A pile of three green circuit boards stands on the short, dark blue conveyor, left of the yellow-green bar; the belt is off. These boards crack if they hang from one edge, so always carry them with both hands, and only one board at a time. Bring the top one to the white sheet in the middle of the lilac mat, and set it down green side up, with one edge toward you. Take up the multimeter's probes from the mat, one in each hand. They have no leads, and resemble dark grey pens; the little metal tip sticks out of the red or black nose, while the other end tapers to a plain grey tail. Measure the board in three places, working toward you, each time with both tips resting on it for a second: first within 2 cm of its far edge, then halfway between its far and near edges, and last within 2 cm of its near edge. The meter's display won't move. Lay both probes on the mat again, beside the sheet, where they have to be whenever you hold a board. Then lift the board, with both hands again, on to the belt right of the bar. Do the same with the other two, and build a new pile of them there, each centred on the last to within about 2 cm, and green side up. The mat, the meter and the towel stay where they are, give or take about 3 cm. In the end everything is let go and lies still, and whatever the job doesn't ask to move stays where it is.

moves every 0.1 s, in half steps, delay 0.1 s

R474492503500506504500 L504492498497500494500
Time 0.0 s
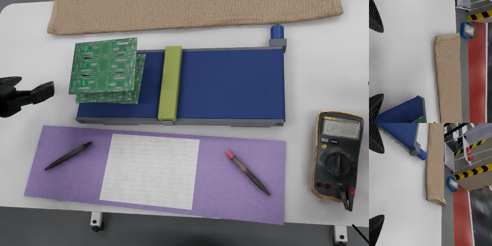C567 R571668336461552576592526529096e537625225 L379679353523566571597493475096e369633227

R446484504501514508500 L506482497495500491500
R428482504501516510493 L504472502495500489493
R430482502501514512493 L506470503495498489493
R432478504501514512491 L504470502495498489491
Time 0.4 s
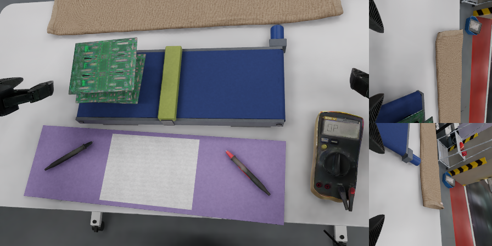C567 R561665337466550579593531521094e529629223 L380677352528568568596485476094e368632229

R434480506501516510493e449520480 L508470501494500487494e482490520
R430478506501516510493e451518478 L506470501495500489493e480488520
R430482500499514510495 L496472502493498491495
R426482505501512510493 L502474502495498489493
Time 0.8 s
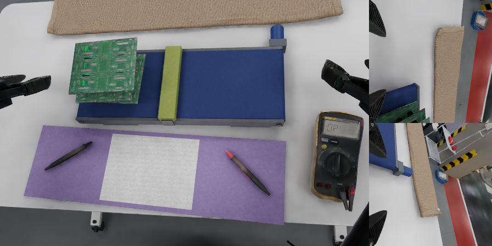C567 R549661338472548583592538509085e518633220 L382672351534569564594475477085e366631233

R428480506501512510495 L504472504495498489495
R428482504499510512493e471506479 L508476499493500489494
R428482502497508510495 L510472501494500487495
R432488500495506509493 L508474499494498487493
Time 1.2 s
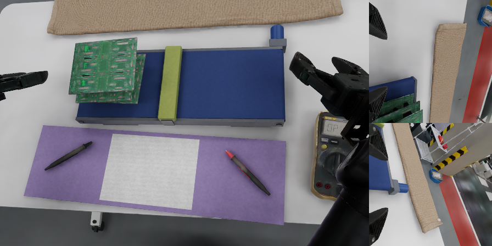C567 R535657340476546586589545501078e509635218 L384668350539569560592466479078e366629238

R428484502497504510495 L506476499494498487495e488490520
R430488502495502511494 L510476501494500487494e486488520
R432490502493502509495 L498482500493498491495
R430488504493500509493 L506478501493498489493
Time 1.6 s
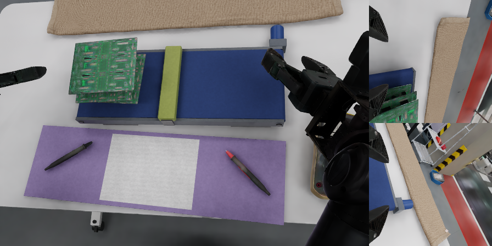C567 R521654341476547585586551496072e508635215 L386664349546568557588457481072e365628241

R428488502493498511495 L510478501492498487495
R428490502493496511493 L500482500493498489493
R428490504493496511495 L500484498493498489495
R428490506491494511493 L506484497493498489493
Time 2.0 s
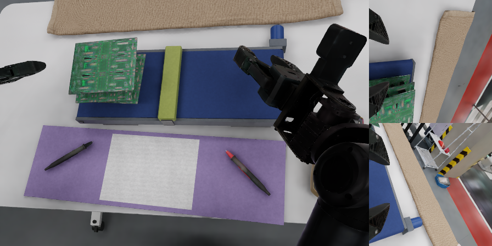C567 R507652341472550582582557494065e507635216 L390660349552566553584447484065e361625244

R428490508491492511495 L504484498493498489495
R430490508491490511493 L506484499493498489493
R428492506489488511495 L508484499491498489495
R428492508489486511493 L510486497491500489493
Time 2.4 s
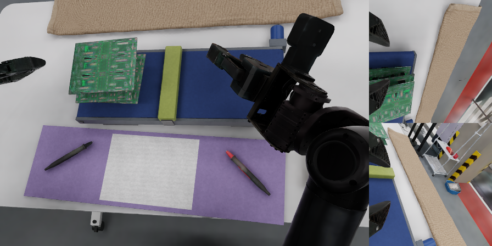C567 R493651342463553577577563494058e507635221 L392656348558565550579439488058e357622246

R427490509489486511495 L510488497493500489495
R427492509487484512493 L512488497493498489493
R426494507487482512495e510486547 L514486496493498489495
R428492508487482514493e514484547 L512486499493500489493e487488508
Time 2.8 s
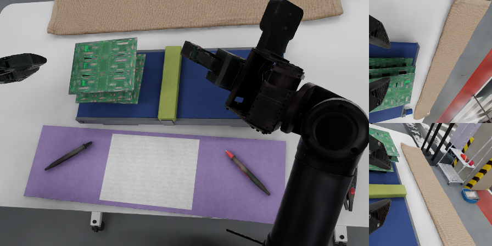C567 R478650343451556567572569496051e507633229 L395653346563562547573432492050e355620248

R430496506487480512495 L512486499493500489495e483486506
R436496507487482510493 L510492497491498491493
R446494506491484509495 L512494497493500491495
R452494506493488509500e529484527 L510492499495500491500e479488496
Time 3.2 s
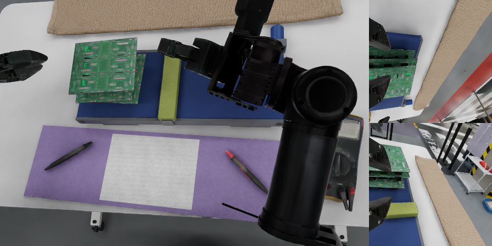C567 R465649343439557555567574498044e509629238 L398651346568559544568426496043e353618249

R474496503495494505500e541490509 L506492501e469484490
R484506498496494500495 L500506496
R480502500496492502495 L505504493496500498500
R476498503496492502500 L505498495
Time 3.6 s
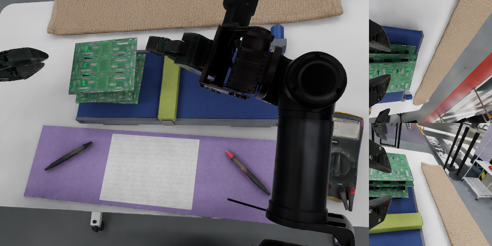C567 R459649344434556549564577498040e513627241 L399649346570557543564424497041e350616248

R480496504496494502500e534488512 L504500498498500496500e469482492
R482498502e541488507 L504500500e462476488
R490506497496496498500 L499508494496502502500
R483502496496494502500 L505504493496502498500
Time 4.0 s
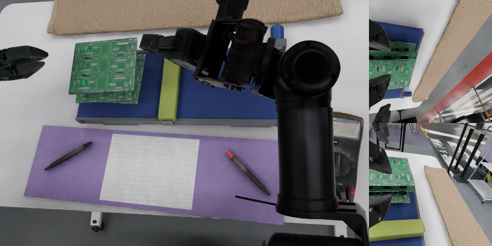C567 R456649344431556546562578498038e518625244 L400648346571556542562422499041e346614247

R486498502 L502500498
R490498503e525490507 Le481488494
R494498501e525492503 Le481488494
R504504498 L498504498
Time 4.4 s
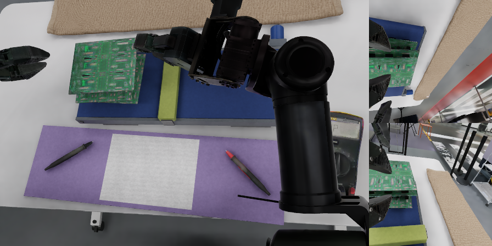C567 R453648344429555544561579498038e519624245 L401648345572556541561421499041e344613247

L504502498
hold
hold
hold
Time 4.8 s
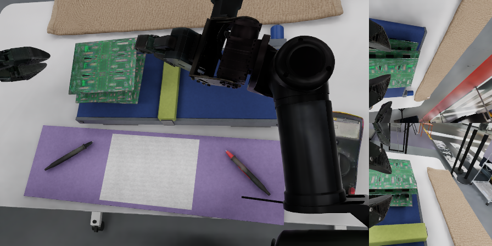C567 R454649344429556544561579498038e521624245 L401648345572556541562421499041e344612247

hold
hold
hold
R486512500500498500495 L512514501500500500491
R472524499500498500495 L526526499500500500491
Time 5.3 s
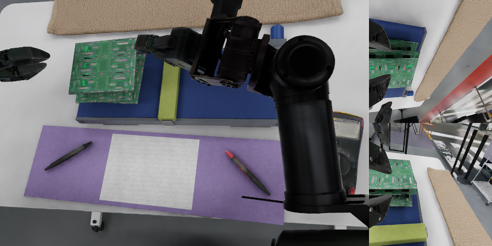C567 R453649344429556544562579499037e521624245 L401649345572556541562422499041e344612247

R466532498498500500491 L538532496500500498488
R468528498498500502493e510500497 L534528498500500498492
R475524495498500500495e520496498 L524520499500500500495e498500496
R485526496 L520514500e494496497
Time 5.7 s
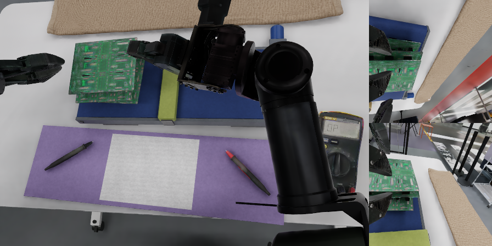C567 R447653345429555544561579499029e520624245 L407654345572556542562421500029e346615246

R484516498 L516516496
R486512500 L516514496
R484510500e510496501 L516510498
R484512498e514494502 L514510498
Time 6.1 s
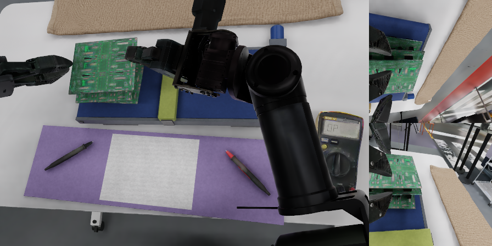C567 R445656345429556544562579499028e521624245 L410657345571556542562422499028e346615245

R490516497 L514510498
R490512499 L514510498
R494508501 L510506499
R496502500500500502472 L506502499500502498472
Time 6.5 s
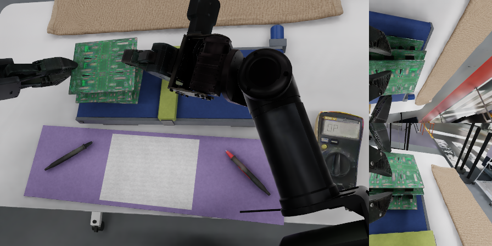C567 R443658344430556543562578499028e522623245 L412658345571556542562422499028e347616245

R498500500500500502472e510496501 L502500502500500498472
R500502500498502500480e510496503 L500500502500500500481
R496498498500500500489 L498502500500500502486
R496498498500498500489 L498502500500500502486
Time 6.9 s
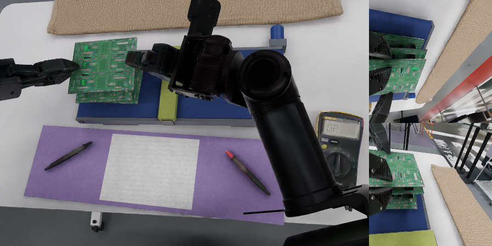C567 R443659345430556544562579498012e523623245 L412658345572555541561421499015e347616245

R496498498500500500489 L500502502500500502486
L500502502
R496498500 L498502500
hold
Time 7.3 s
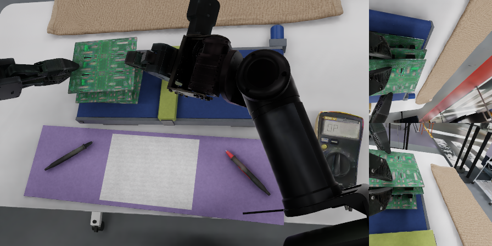C567 R443659345430556544562578499012e523623245 L412658345572556541562421499015e348616245

hold
R498486498 L500488500
R498476498 L500478500
R498460500 L500462500
R498452502 L500454502
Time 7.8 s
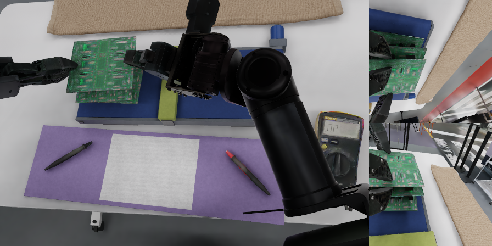C567 R443657344430557543562578497012e524623245 L412656345572556541562422500015e347616245

R498466502e513490509 L500468502
R498484502e511492507 L500488502
hold
hold
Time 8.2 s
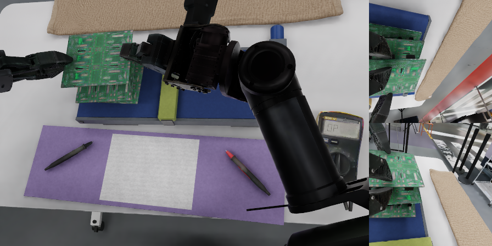C567 R443652345430556544562579498012e525622245 L412651345572556541562422499015e347616245

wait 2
R509498473 L511500475
R520498445500502500490 L522500449500502498490
R524506429 L526506432498504500490
R524506427498504502490 L526506430498504500490
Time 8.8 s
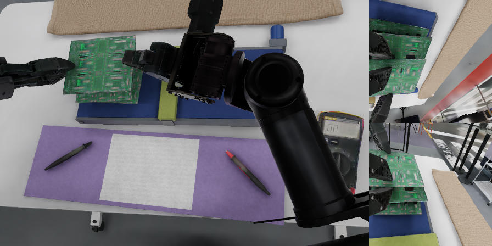C567 R445651338430556544562578498012e528624240 L415651339572556541562421498015e346617240

R524504429 L526504432500504500490
R524504427500504502490 L528506432500504498490
R526504429 L528504432498504498490
R524506427498504500490 L528504430498504500490
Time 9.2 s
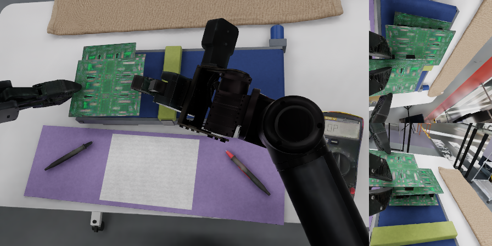C567 R450651325431556546562579497012e533627225 L420651326573556539562421497015e346620230

R524504427 L528504432500504500490
R524504427498504500490 L528504430500504498490
R524504427 L528502430498504498490
R524504427500504502490 L528502430498506500490
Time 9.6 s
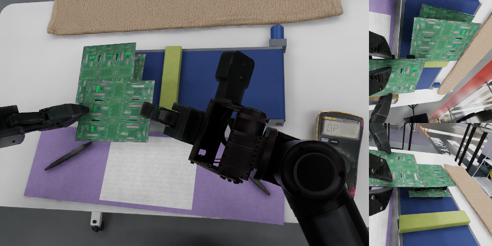C567 R455652311433556548562578495012e538627210 L425652313574556537562421495015e346622220

R524506429 L528504432
R524510427498504500490 L528508430500504498490
R521528435 L525526439
R518544444498504500490 L522542445498504498490
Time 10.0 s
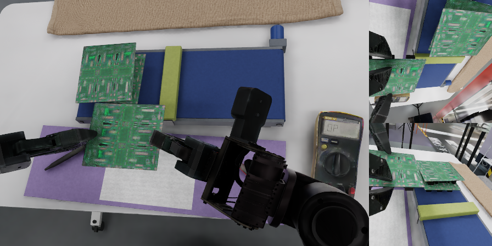C567 R460653298434556550562578494012e541624195 L430653301575556535562422494015e348623210

R511560460 L516558462
R505568477 L509566477
R501574488 L507570487
R499568492 L505564491
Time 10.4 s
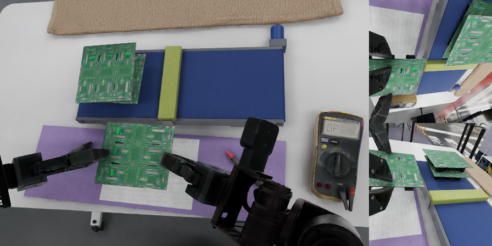C567 R462665292435556551562578493011e540622186 L432665296575556535561421492015e353625203

R499548494 L503544494
R500540496 L503536494
R500538498 L504534496
R500536498 L504532496
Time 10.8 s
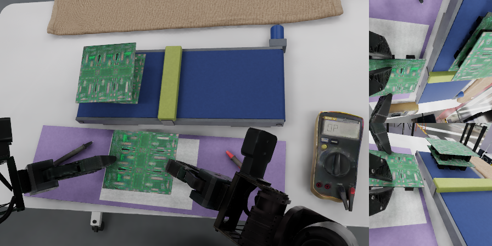C567 R462674291434556550562579493011e538622185 L432674295575556534562422493015e354626202

R500528498 L504524498
R500522498 L504518498
R500516500 L504512498
R500514500 L504510500
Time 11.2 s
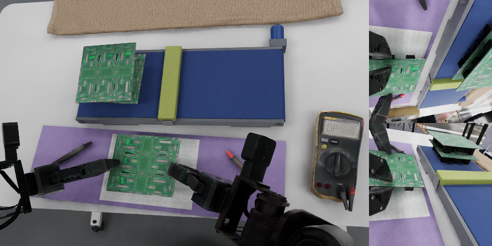C567 R462679291434556550562578493011e537623185 L432679295575556534562422493015e355626202

R500516500 L504512500
R500518500 L504514498
R500518500 L504514498
R500512500 L504508500
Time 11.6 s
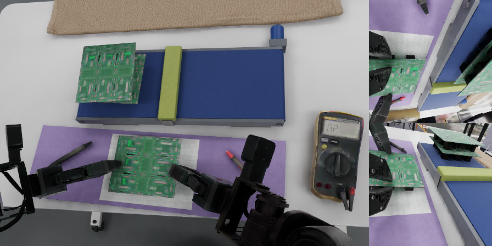C567 R462682291434556550562578493011e537623185 L432682295575556534562422493015e355626202

R500506500500500500515 L504502500500500500514
R500502502500500500515 L504500500500500500511
R500502500500500500513 L504498498500500498509
R504506502500502498506 L502496500
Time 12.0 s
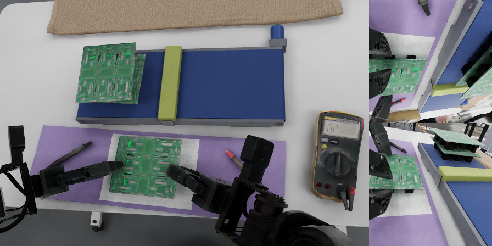C567 R462682291433555550561579493022e537624186 L432683294575557534562422493024e355626202

R506508501
R506506499
R504506498
R504506498
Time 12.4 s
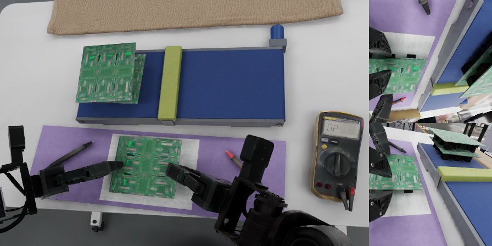C567 R462682291434556550561579493025e537624186 L433683294576556534561421493025e355626202

R504504500
hold
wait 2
R524484497 L478484503500502502500
R546466495 L454468505
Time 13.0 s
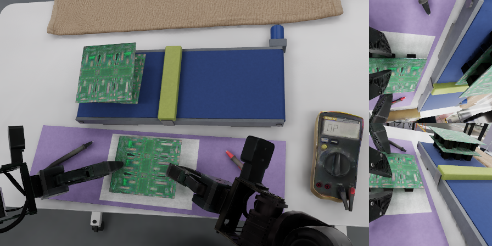C567 R463682291434556550561579493025e538623185 L432682294576556533561421493025e354626202

R554470494507490487500 L443472511511510511500
R549482492512482479500 L449484508518518518500
R541488493513478476505 L460490505519524522505
R538490496513478474505 L464492506521526522505
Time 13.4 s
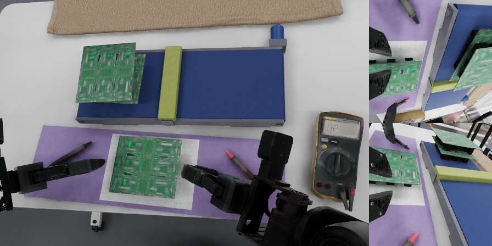C567 R472678289436560548569573501026e545618186 L422678295574559531566427482026e347622205

R536490496513478474505 L471490507523526522505
R536488498515478474500 L470494505521526522500
R536492496515478474500 L470494505521526522500
R536494496515478474500 L466496506521526522500
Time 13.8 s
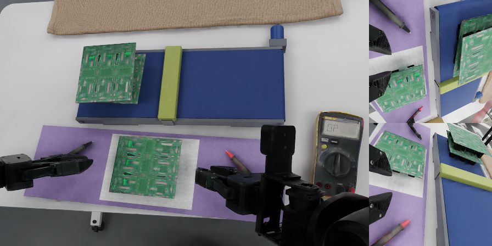C567 R480677288441567544579558518030e554612189 L415677297570566528571442460030e338615210

R538498494513478474500 L468498504520526520500
R537500492513478474500 L466502504521526522500
R537502490513478474500 L466506502519526522500
R537502490513478474500 L466508500519526522500
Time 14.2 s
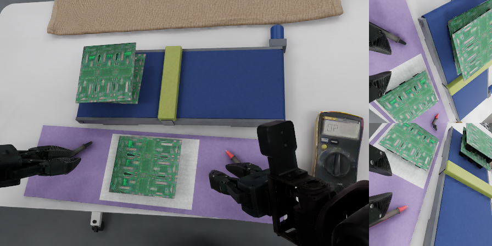C567 R488677287447573543584540536031e560605191 L408676299564572526569460439031e330607214

R537504490513478474506 L466508500519526522506
R537508490511478477506 L466510498518526520506
R535510488510480479506e520468502 L466512498516524520506
R531510488508482481500e514472500 L469514496514520516500
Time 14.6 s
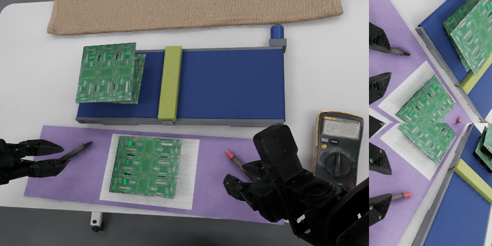C567 R497678286455578543583520552035e566597193 L401678300558577526561480423035e324598216

R523506489508486483500 L477510497512516513500e490480501
R511502495505492491500 L487510495505508507500e496494498
R507504493501494494500 L492506497505508505500
R514504496503492492500 L488504501505508507500
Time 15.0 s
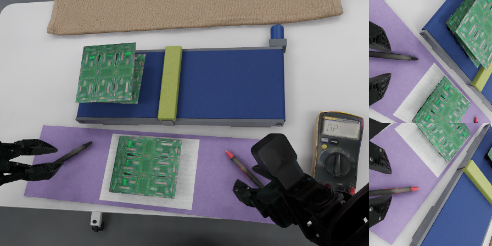C567 R501679284459580543580510559037e568593193 L397679300554580527555491417037e322594217

R513506494505492491500 L486508498505508507500
R511506493503492494500 L488506499507508507500
R511506493503492492500 L486508498505508507500
R514504496503494492500 L486508500505508507500
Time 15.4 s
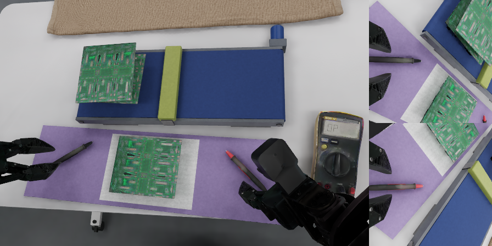C567 R504680284461581543578503563037e570590193 L394680300552581527550497414037e321592217

R505502495502496496500 L492506499502506504500
R500502496 L496504496
L496504498
L496502498
